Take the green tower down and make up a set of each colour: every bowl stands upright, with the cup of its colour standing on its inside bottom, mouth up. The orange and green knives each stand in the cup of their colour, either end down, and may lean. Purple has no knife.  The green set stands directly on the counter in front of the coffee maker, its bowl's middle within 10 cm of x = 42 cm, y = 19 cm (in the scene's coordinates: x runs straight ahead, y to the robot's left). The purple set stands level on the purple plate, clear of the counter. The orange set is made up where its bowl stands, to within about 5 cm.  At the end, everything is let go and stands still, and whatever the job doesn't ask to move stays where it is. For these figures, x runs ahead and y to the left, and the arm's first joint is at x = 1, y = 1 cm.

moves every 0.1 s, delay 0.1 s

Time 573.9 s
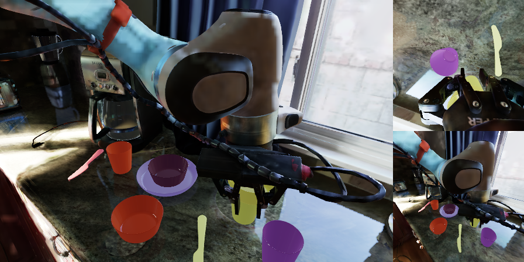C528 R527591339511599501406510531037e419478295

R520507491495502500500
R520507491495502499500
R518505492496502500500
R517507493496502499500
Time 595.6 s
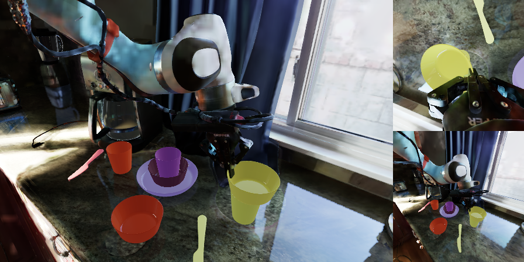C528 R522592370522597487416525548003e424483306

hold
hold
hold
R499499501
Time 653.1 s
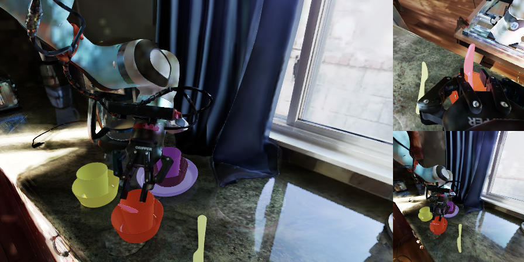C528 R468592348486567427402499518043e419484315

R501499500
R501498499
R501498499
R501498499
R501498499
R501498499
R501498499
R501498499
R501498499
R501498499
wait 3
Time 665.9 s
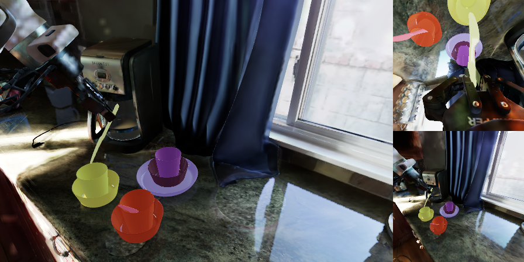C528 R449562388551583522462499593020e359479274

R501499495501504493490
R503498496501503494490
R504496496500502495490
R504494496500501496490
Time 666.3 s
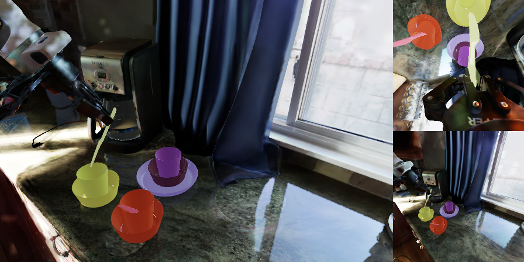C528 R448564387555581521466498594020e356480275

R504492497500501496490
R503492498500500496490
R503492498499500496490
R502493498499500497490
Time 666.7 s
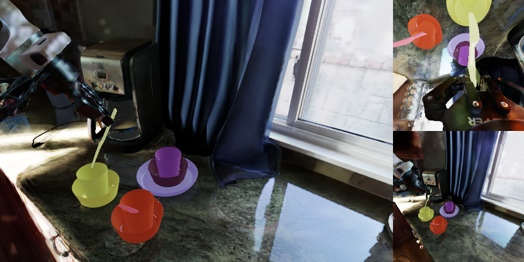C528 R448564387556580521466499594020e356480275

R501495498
R501497498
R500499498
hold
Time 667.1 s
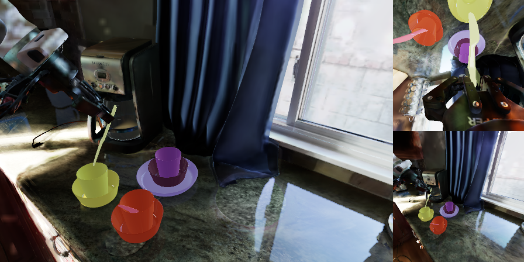C528 R449563387558579522466499594020e354481275

hold
hold
hold
hold
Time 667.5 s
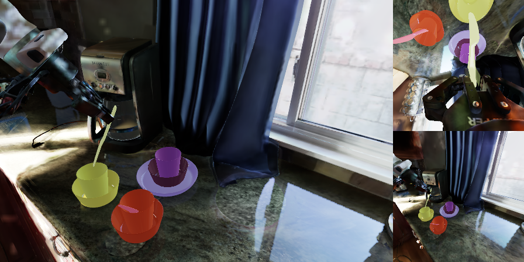C528 R449563386558579521466500594020e354481275

hold
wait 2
R496511502501500498490
R491523502501500497490
R490535501502500496490
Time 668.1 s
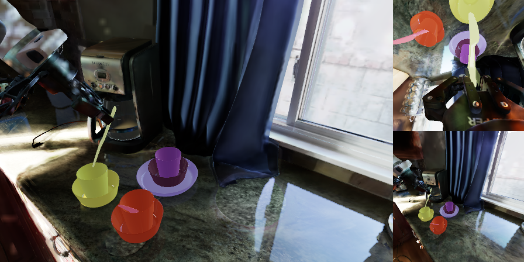C528 R448564386558579520466501594020e353481275

R491540500503500497490
R496531499503500498490
R498527500
R498524501
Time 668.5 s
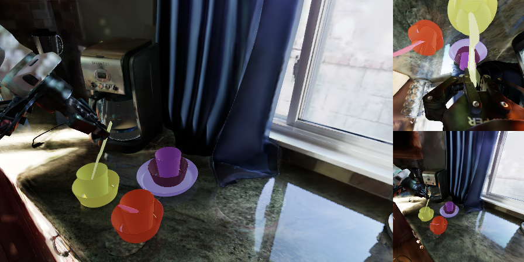C528 R445574386561577520467502594020e351483278

R498523503
R497522503
R498520503
R498517504503499501490
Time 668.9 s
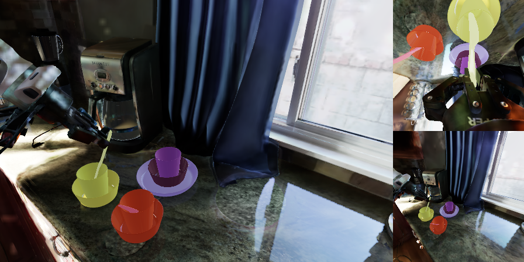C528 R444580385562576519468502595020e350483281

R498514504503498501490
R498513504503498501490
R498513504502499501490
R498512504
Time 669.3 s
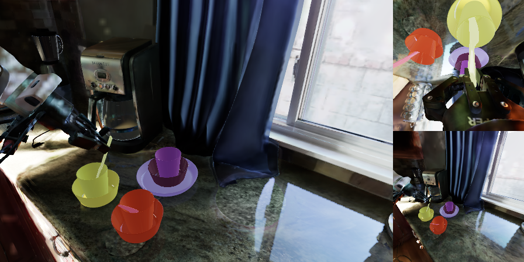C528 R444583385562576520467502594020e350483283

R498510504503499501490
R498508505503499502490
R498506505503499502490
R498505505503499502490
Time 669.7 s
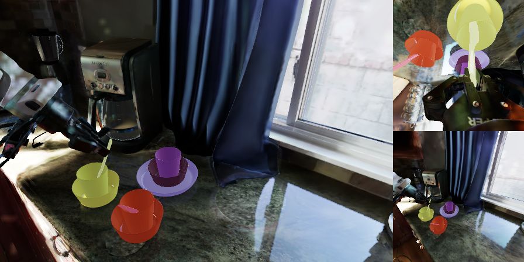C528 R444585384562576519467503595020e350483285

R499504505503498501490
R499504505503498501490
R499504505503499501527
R499504503502499501527
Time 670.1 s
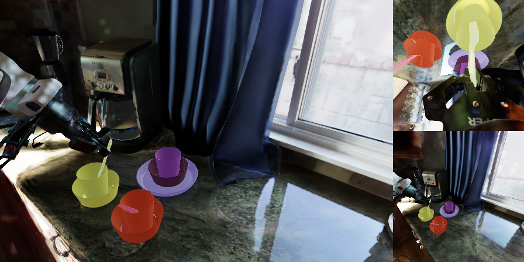C528 R443585385562576520467502594020e350483285

R499502502501499501527
R499501501501500501518
R500500501500500500509
hold
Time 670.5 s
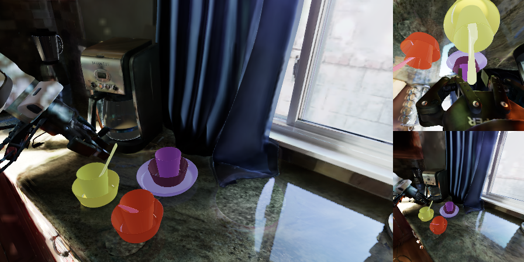C528 R443586386561576522466500594047e351483286

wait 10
R498496500
R497492499
R494484497500500502500
R491477495499500503500
R488467493497500507511
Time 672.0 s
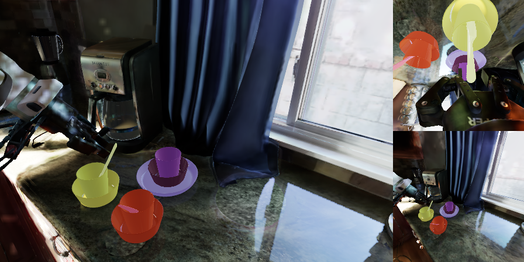C528 R443585386561576522466499594046e351483284

R486461492495500510511
R485458492494499515529
R484458492493498519521
R484464493493498520530
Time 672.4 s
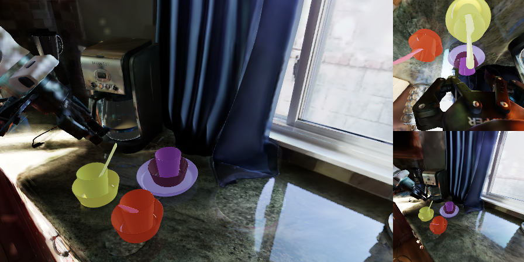C528 R441573385555581519468500595063e354481275

R483469494493497520521
R483479495494497517512
R484488497494496515500
R486497498496496512500
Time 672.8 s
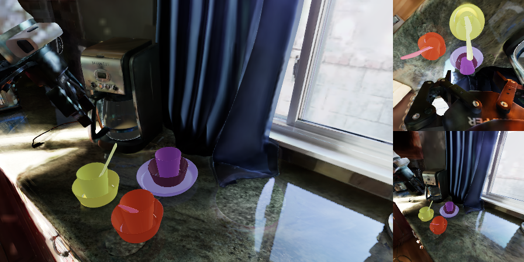C528 R439562383545588514470500595088e358480269

R487503499497496510500
R488507499497496508500
R489508499497496507500
R489507499498497507500
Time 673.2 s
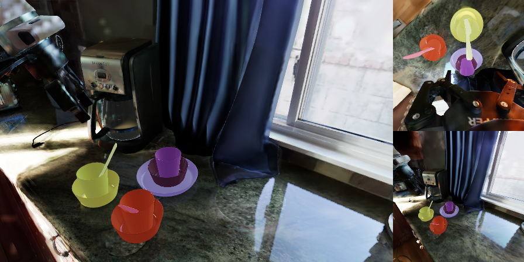C528 R439560383542590513469500595088e360479269

R490506499498497507500
R492504499499497506500
R495503500499498504500
R497502500
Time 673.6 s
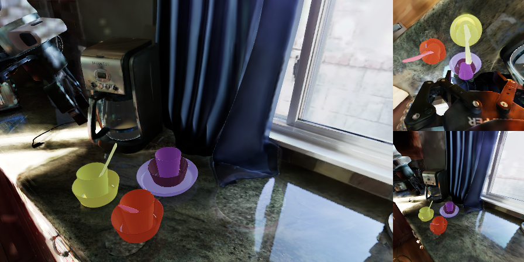C528 R436561383537592513467500594088e361479269

hold
hold
hold
hold
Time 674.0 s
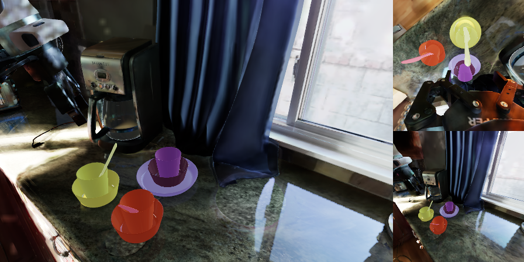C528 R436562383535593513466500594088e362478269

hold
hold
hold
hold
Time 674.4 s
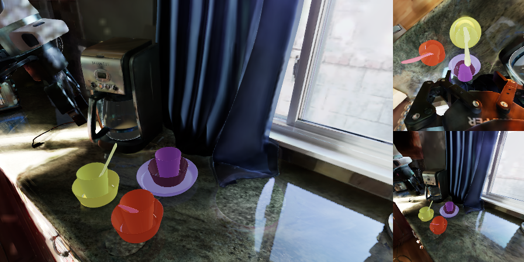C528 R436562383535593513466500594088e362478269

hold
hold
hold
hold
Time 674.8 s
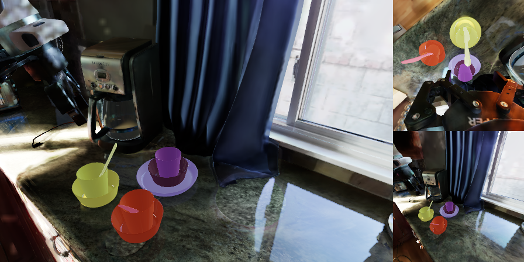C528 R436562383535593513466500594088e362478269

hold
hold
hold
hold
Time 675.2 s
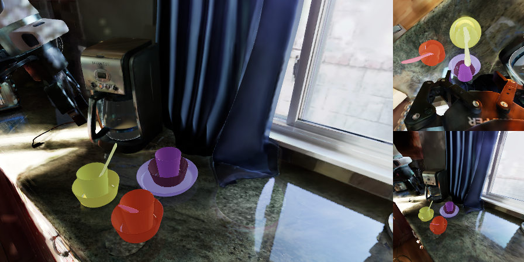C528 R436562383535593513466500594088e362478269

done
